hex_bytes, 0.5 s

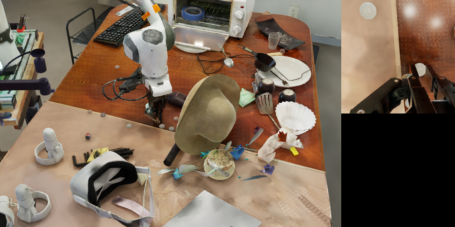R -47 994 1135, 2 100 0, 44 -1 90, 18. Camera 1009, 0 65 76, 100 0 0

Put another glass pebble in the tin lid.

8037FC7FE7FB7F9801D85
